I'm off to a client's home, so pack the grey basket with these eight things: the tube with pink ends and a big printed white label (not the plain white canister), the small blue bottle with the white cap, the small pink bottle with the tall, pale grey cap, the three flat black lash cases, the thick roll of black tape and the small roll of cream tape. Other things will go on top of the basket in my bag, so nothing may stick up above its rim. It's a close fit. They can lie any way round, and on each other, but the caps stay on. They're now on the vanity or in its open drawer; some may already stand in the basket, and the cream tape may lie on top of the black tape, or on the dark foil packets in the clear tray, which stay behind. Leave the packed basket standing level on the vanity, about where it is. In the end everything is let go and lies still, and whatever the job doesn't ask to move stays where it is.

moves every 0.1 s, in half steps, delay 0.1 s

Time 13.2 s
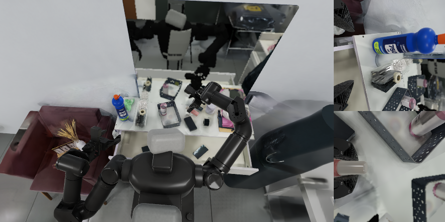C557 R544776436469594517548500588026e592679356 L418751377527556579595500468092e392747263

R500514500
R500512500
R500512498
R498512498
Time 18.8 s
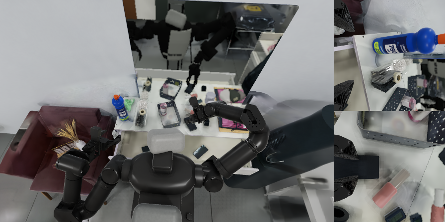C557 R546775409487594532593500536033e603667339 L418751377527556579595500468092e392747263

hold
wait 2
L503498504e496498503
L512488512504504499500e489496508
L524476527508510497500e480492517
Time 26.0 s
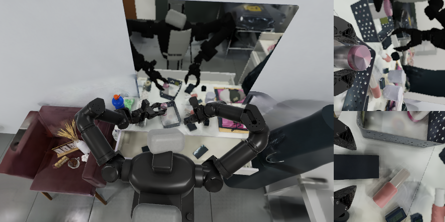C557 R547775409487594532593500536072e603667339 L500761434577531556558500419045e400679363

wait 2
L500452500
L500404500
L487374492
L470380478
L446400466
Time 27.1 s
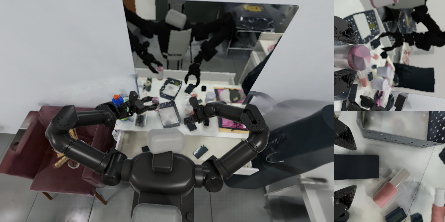C557 R547775409487594532593500536072e603667339 L483725421577532555558500418045e383663329

L426414451
L454446475
L483478496
hold
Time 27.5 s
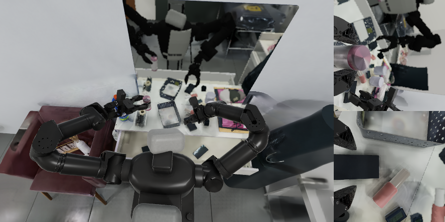C557 R547775409487594532593500536072e603667339 L473715415577531556559500419045e379661312

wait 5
R500502498
R500506498
R500508498
R500508498
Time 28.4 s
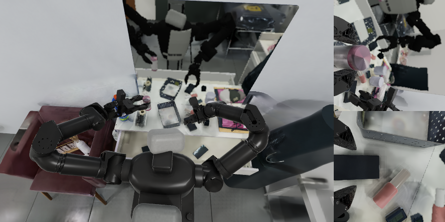C557 R546775408487594532593501536072e604667339 L473715415577531556559500419045e379661312

R500510498
R501510496
R501510496
R502508498
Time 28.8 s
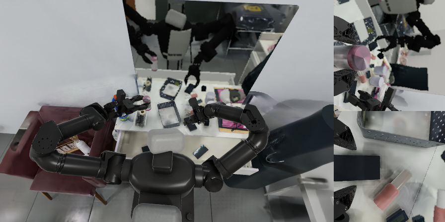C557 R546777408487594532593501536072e604668340 L473715415577531556559500419045e379661312

R502506498
R502506498
R500508500
R502510500
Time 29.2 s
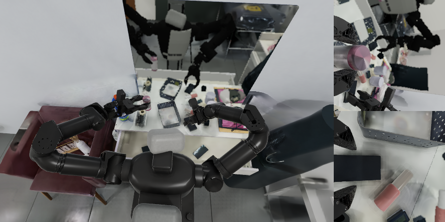C557 R546778408487594532593501536072e604669340 L473715415577531556559500419045e379661312

R502510500
R500510498
R500510498
R502510498
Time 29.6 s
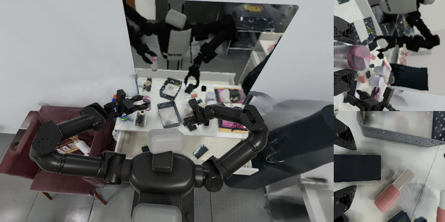C557 R546780408487594532593501536072e604670341 L473715415577531556559500419045e379661312

R502508500
R500510500
R500508500
R502508498
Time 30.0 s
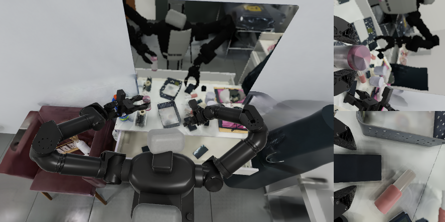C557 R546781408487594532593501536072e604670341 L473715415577531556559500419045e379661312

R500506500
R500508498
R500508500
R502510500
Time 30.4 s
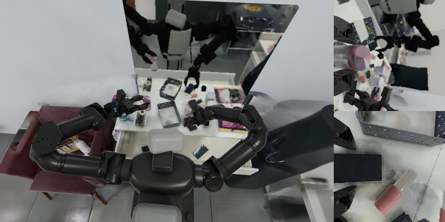C557 R546782408487594532593501536072e604671341 L473715415577531556559500419045e379661312

R502510500
R500508498
R500500500
hold
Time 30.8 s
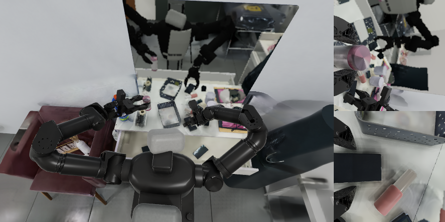C557 R546783408487594532593500536074e604671342 L473715415577531556559500419045e379661312

hold
hold
R498494500
R498488500
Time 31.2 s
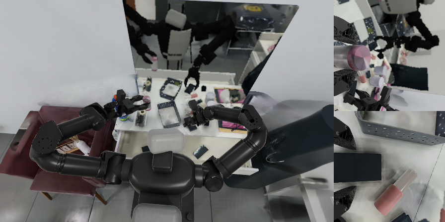C557 R546783408488594531593501536074e604671342 L473715415577531556559500419045e379661312

R500490502
R498494502
hold
hold
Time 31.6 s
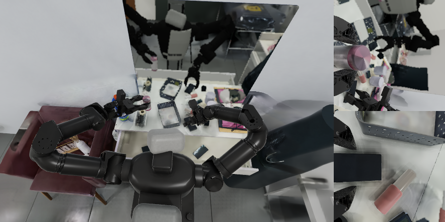C557 R546781408488594531593500536074e604670341 L473715415577531556559500419045e379661312

R500498502502500502471
R500498502502500502471
R498498500500500500478
R500500500500500500489
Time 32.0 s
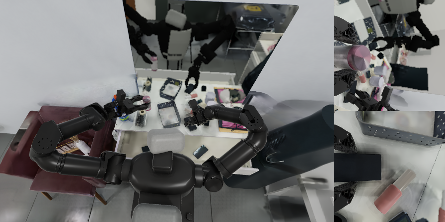C557 R546781408487594532593501536056e604670341 L473715415577531556559500419045e379661312

R500500500500500500489
R500500500500500500489
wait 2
R500460500
R500420500
R500396510
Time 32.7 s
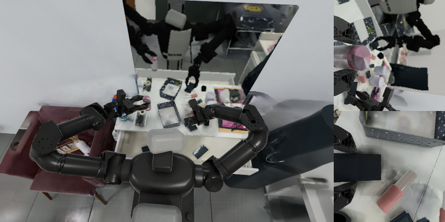C557 R546774407488594530593501536056e604667339 L473715415577531556559500419045e379661312

R499398508
R499438508
R499478508
hold
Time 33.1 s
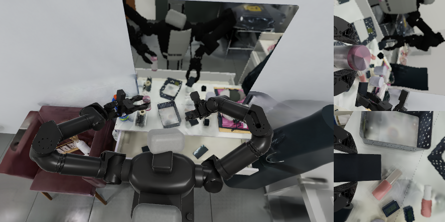C557 R546761408487594532593501536056e603662334 L473715415577531556559500419045e379661312

hold
R498500502e500500500
R491498509502496502490e497500505
R481496521507492505490e495500507
R473494532509486505490e490502514
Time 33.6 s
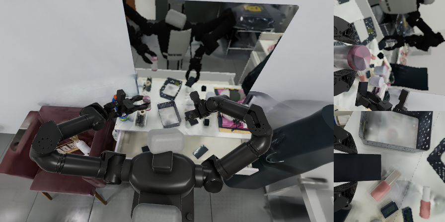C557 R544761411484593534592501540056e602662336 L473715415577531556559500419045e379661312

R465492538509482507490e487504520
R456490541509478509490e483504523
R448488542509474509490e480506527
R440486544509470509490e478508530
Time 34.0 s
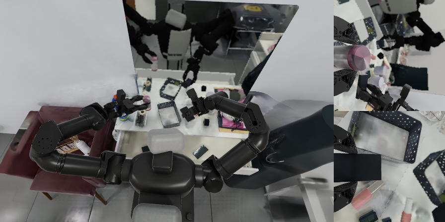C557 R536759418474590536584503554056e599662339 L473715415577531556559500419045e379661312

R435486540509464509490e477510532
R432488533507462509490e475510534
R429490525505460507490e473512534
R430492517503456506490e471516537
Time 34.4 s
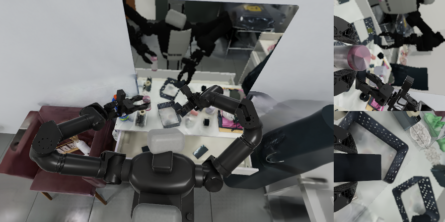C557 R522756425459586531565505576056e594664346 L473715415577531556559500419045e379661312

R432494506503454506490e471518535
R439496497501454504490e473518532
R448500490496454501490e469522535
R455502485495456497490e467524535
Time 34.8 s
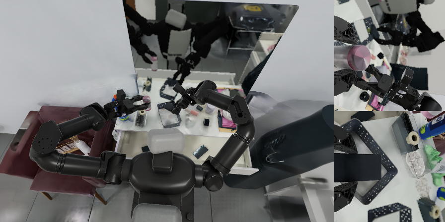C557 R510755424449585513535507593056e588668353 L473715415577531556559500419045e379661312

R462506479493456495490e469524533
R470508476491458493490e468526531
R482510476491462491490e470526529
R490508475491464491490e473526524
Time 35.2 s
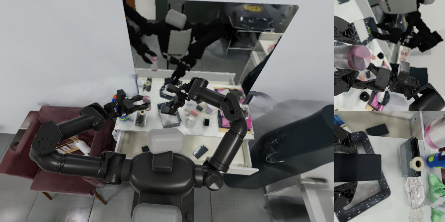C557 R505757418453588492505512599056e582673359 L473715415577531556559500419045e379661312

R496508476490466489490e475526522
R501508478490470489490e475524520
R503508481490476489490e478522517
R508506485490480489490e480522515
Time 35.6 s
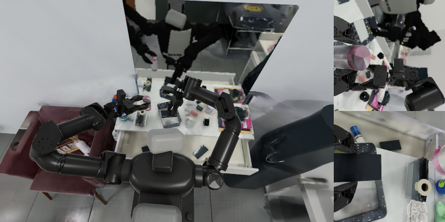C557 R506758413465591476484520597056e577677363 L473715415577531556559500419045e379661312

R506504487493482491490e484518513
R507502491495486493490e487514510
R505502493495490495490e491510505
R501502496e495506505
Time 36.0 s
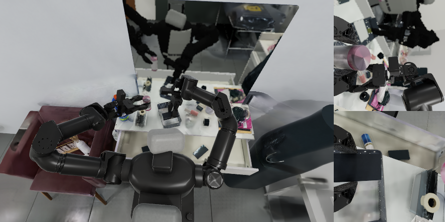C557 R508759411474591468475526593056e574680365 L473715415577531556559500419045e379661312

Re498502502
hold
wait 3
R500540502e501520506
R502612502e502556516
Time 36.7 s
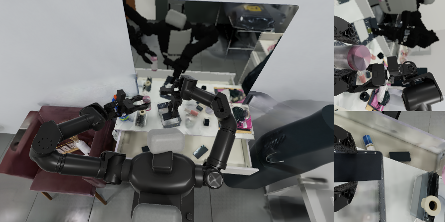C557 R508761411474591468474525593056e574683366 L473715415577531556559500419045e379661312

R507634495e503566518
R506578489e502538510
R501518496
hold
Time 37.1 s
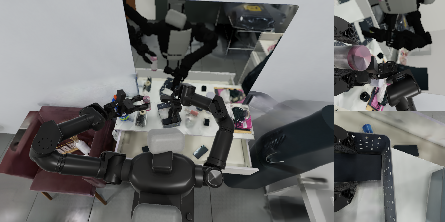C557 R509778410474591467475526593056e574690368 L473715415577531556559500419045e379661312

hold
hold
R498500502500500500514
R498500502500500500507
R500500500500500500505
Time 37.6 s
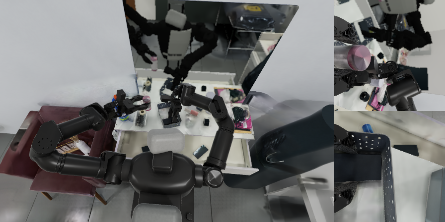C557 R509778411474591468475526593063e574690368 L473715415577531556559500419045e379661312

hold
hold
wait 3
R505460507
R510422513
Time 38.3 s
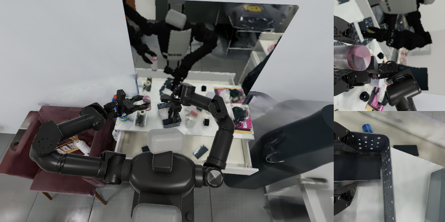C557 R509773411474591466474527593063e574687367 L473715415577531556559500419045e379661312

R508398513
R505398503
R517404489
R531412477
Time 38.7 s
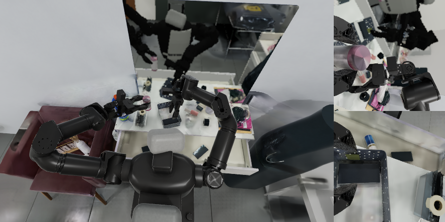C557 R511756411474591467475527593063e576680364 L473715415577531556559500419045e379661312

R546418467
R549422462
R529454477
R507486493
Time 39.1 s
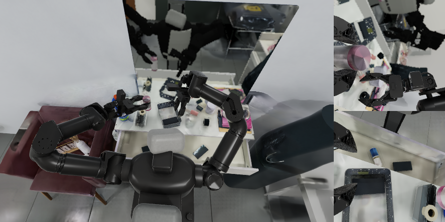C557 R520742405474591468475526593063e584672358 L473715415577531556559500419045e379661312

R499502496
hold
hold
R505504495e508504499
R517516489501494504500e525516494
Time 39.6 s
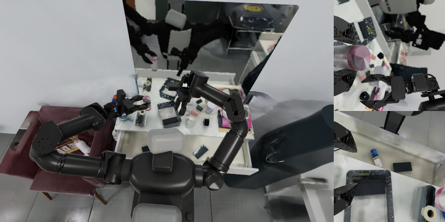C557 R520742404474591467474526593063e588674356 L473715415577531556559500419045e379661312

R532530481501488508500e549534490
R546544469501484508500e568550482
R556552457503480510500e582564469
R565558448508478513500e594574453
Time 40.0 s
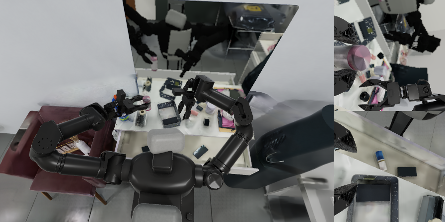C557 R529750399473591467463522590063e598681352 L473715415577531556559500419045e379661312

R574560438510476513500e598578437
R579560433513478508500e593578419
R582558429517480504500e585572404
R582552425520480501500e575562394
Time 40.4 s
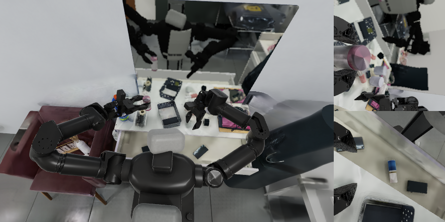C557 R546762387473593473447509584063e616696337 L473715415577531556559500419045e379661312

R580546425520482497500e562550387
R576538428519486491500e546536390
R567532433517488489500e533524398
R556522441514490488500e521514412
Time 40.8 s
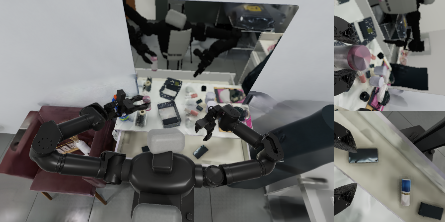C557 R562771373481597485438500578063e627704316 L473715415577531556559500419045e379661312

R542516455510494488500e512506433
R522508472505496493500e506502463
R508504489e502500486
R504500497
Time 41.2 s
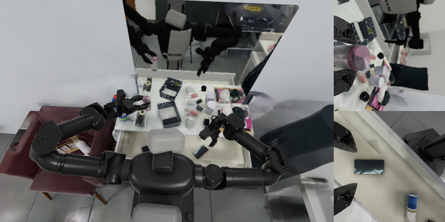C557 R568773366487599489436500577063e629705306 L473715415577531556559500419045e379661312

hold
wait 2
R500520502e501504504
R497572509500502502500e498512512
R493628507e495522523
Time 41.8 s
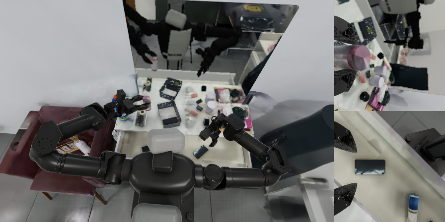C557 R568778368486599491436498577063e629707307 L473715415577531556559500419045e379661312

R496660488496502501500e494528529
R498652472494500499500e494528525
R499606470494498499500e495520519
R499546482e497508509
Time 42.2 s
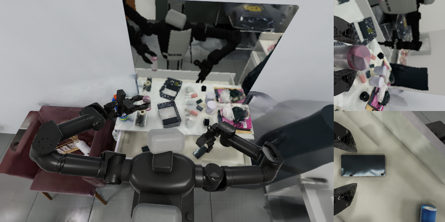C557 R568806366487599489436500577063e628711310 L473715415577531556559500419045e379661312

R499510494
hold
hold
hold
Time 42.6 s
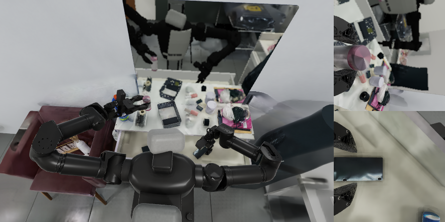C557 R568808365487598489436500577063e628711311 L473715415577531556559500419045e379661312

R496506503500500500509
R496512501500500500509
R496514499500502500507
R498514498
R498510498
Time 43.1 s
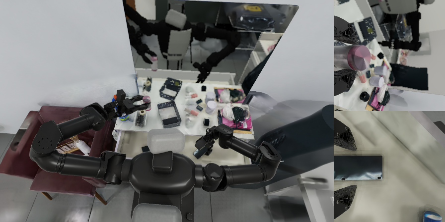C557 R567810365486598489437500578072e628712312 L473715415577531556559500419045e379661312

R498508498
R500510500
R500510500
R500510498
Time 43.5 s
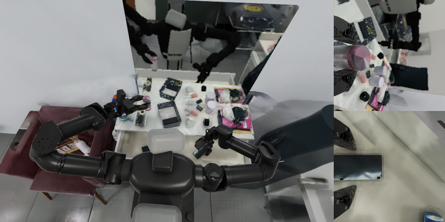C557 R567811365486598489437500578072e627712313 L473715415577531556559500419045e379661312

R500510498
R500510498
R500508498
R500508498
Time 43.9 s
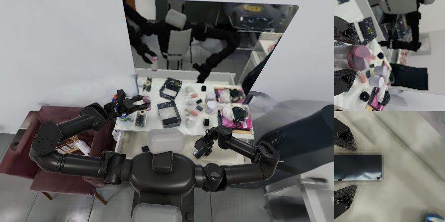C557 R567813365486598489437500578072e627713313 L473715415577531556559500419045e379661312

R500510500
R500510500
R500506498
R500506498
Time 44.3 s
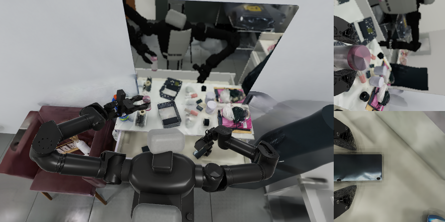C557 R567814365487598489437500578072e627713314 L473715415577531556559500419045e379661312

R498506498
R498506498
R500504500
hold
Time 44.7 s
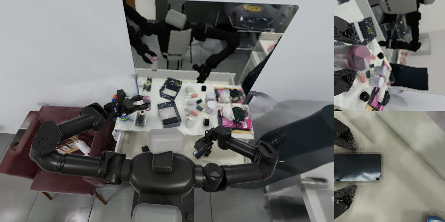C557 R567815365486598489437500578072e627713314 L473715415577531556559500419045e379661312

hold
hold
hold
R500500500500500500473
R500500500500500500473
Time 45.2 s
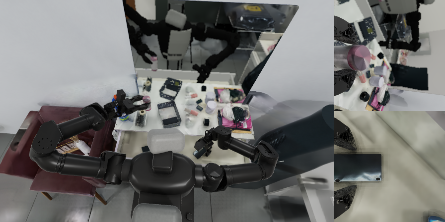C557 R567815365486598489437500578066e627713314 L473715415577531556559500419045e379661312

R500500500500500500479
R500500500500500500489
R500500500500500500489
R500500500500500500489
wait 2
R500454500
R500408500
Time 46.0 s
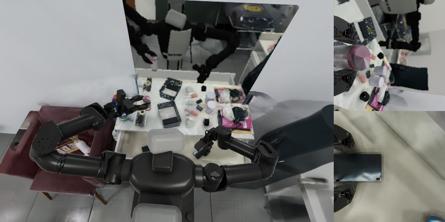C557 R567810364487598487437501577057e628712312 L473715415577531556559500419045e379661312

R500384510
R502382510
R501384508
R501384508
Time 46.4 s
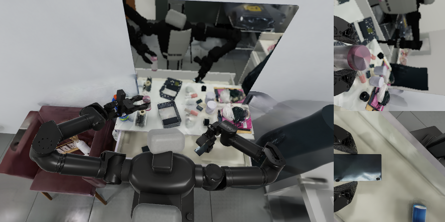C557 R567789364486598487437501577057e628708309 L473715415577531556559500419045e379661312

R487388520
R475392534
R461402546
R454410556
